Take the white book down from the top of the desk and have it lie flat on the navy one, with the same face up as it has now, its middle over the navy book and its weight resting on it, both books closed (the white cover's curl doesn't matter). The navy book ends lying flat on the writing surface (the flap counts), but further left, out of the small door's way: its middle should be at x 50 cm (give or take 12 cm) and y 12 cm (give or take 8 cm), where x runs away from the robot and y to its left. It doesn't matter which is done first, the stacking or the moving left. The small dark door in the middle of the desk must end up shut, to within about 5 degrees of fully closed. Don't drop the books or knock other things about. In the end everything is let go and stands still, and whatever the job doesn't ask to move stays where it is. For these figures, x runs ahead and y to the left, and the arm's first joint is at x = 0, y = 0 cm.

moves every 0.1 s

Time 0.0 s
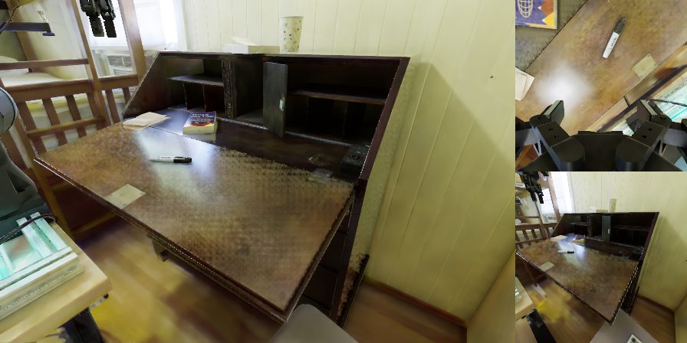C528 R411503423499600499518499402085

R504502504
R514506515500501497500
R527513531499501493500
R536520547500502490500
R538527560500502489500
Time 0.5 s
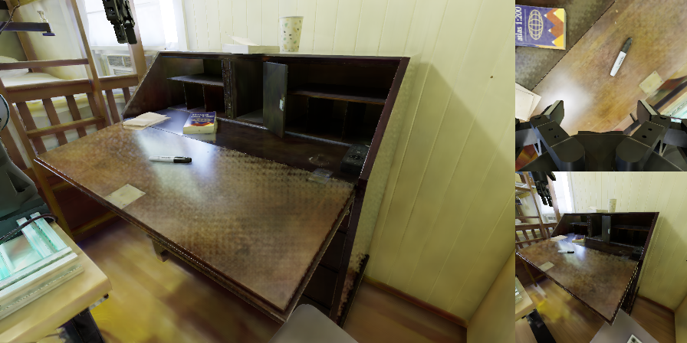C528 R422508435508600499516497401085

R534532568502503488500
R526535571503503488500
R517535566504503489500
R509530554503503492500
R504521535502502495500
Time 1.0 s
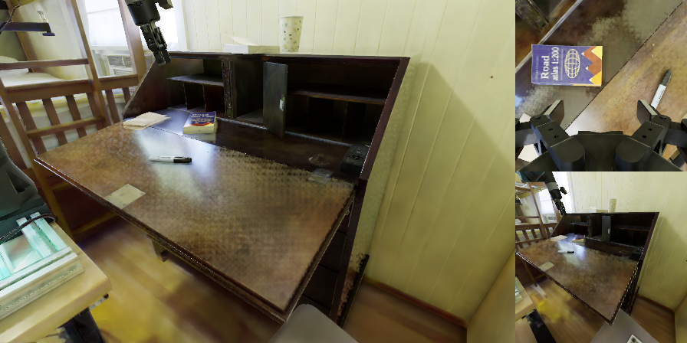C528 R432522463525597502512499401085

R501510515
R500503504
R499502499
R499502499
R499502499
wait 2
R505506503
R519518512
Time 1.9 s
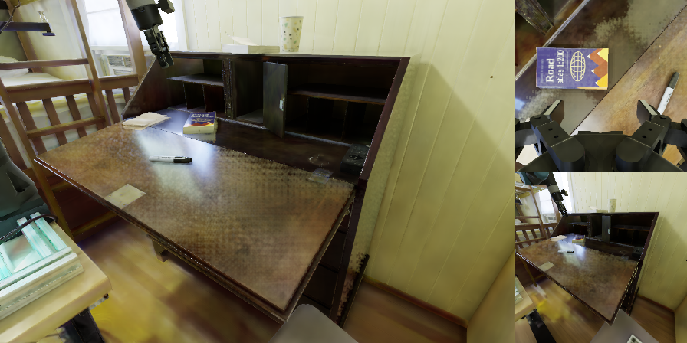C528 R433525466526597503511500401085

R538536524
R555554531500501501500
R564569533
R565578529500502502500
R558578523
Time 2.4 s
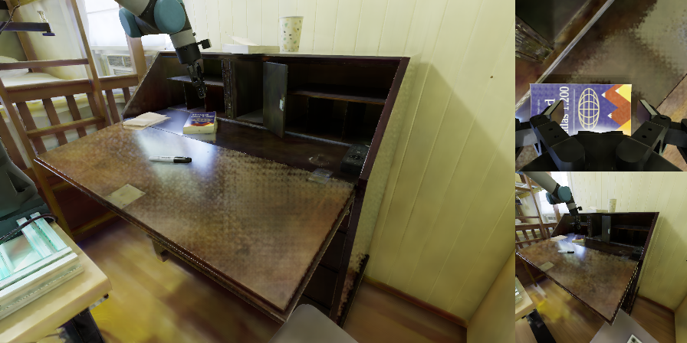C528 R458552479524597502510500400085

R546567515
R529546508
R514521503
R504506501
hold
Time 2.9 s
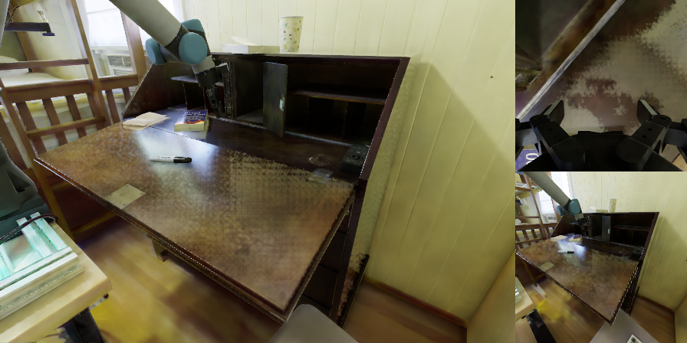C528 R468567482524597502509500400085

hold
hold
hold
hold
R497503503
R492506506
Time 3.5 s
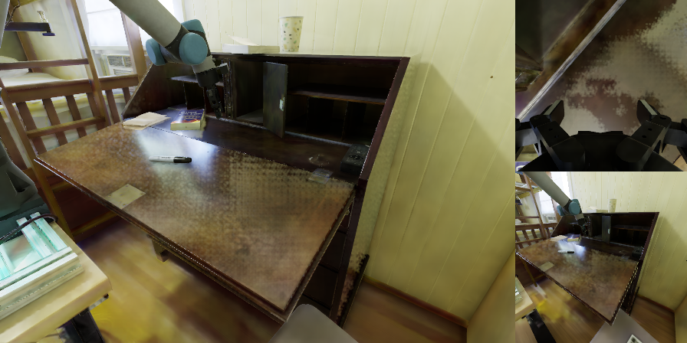C528 R468568482524597502509500400085

R489509508
R488509508
R488510508
R487510508
R487510507
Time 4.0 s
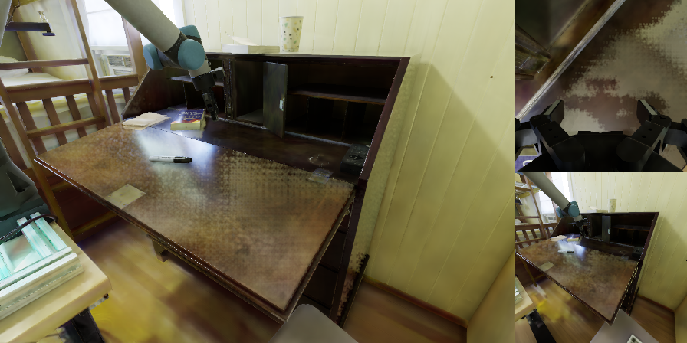C528 R463572486524597502509500400085

R487509506
R486509506
R485509506
R485510506
R485510506
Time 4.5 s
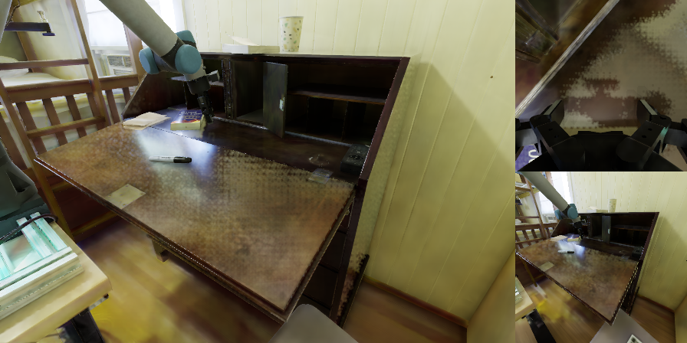C528 R458575490524597502509500400085

R489507503
R488504500
R486503498
R482502498
R484499494500507500500
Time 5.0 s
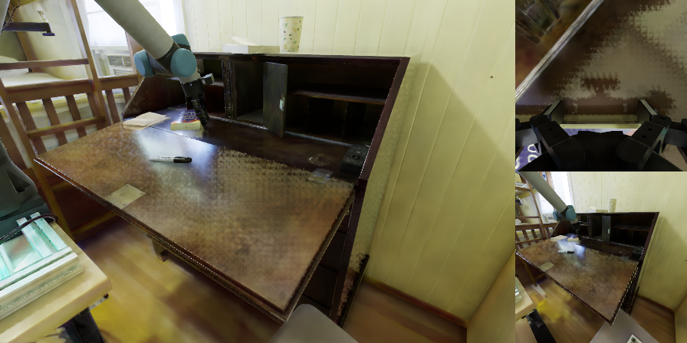C528 R452577490524597502508500400085

R486497490500512500500
R490497490500513500500
R489497491500512500500
R488497490500514500500
R488497491500513500500
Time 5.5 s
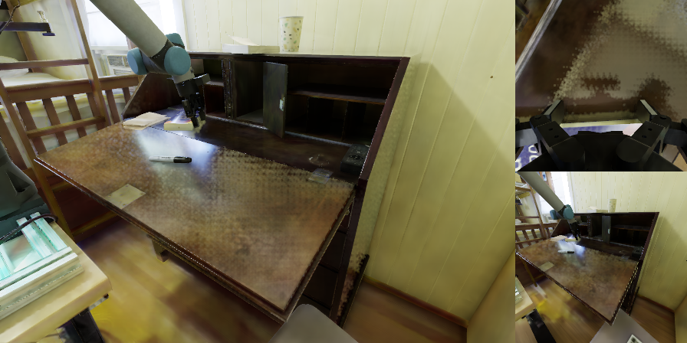C528 R447577486523597497488500401085

R487498491500513499500
R486498491500513499500
R486498492500512500500
R487497493500512500500
R485497494500513500500
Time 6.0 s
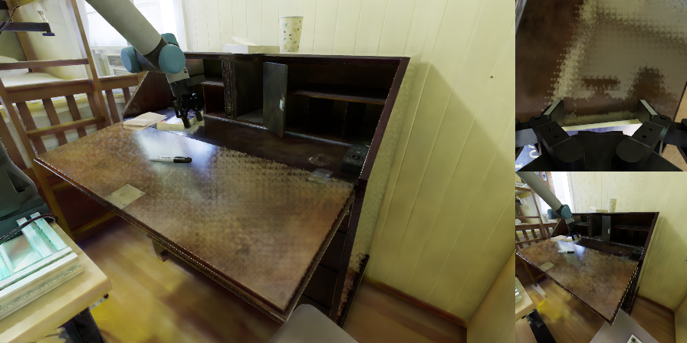C528 R442577482523597492468500405085

R485497494500513500500
R485498494500513500500
R485498494500513500500
R485498495500512500500
R492492496500507500460
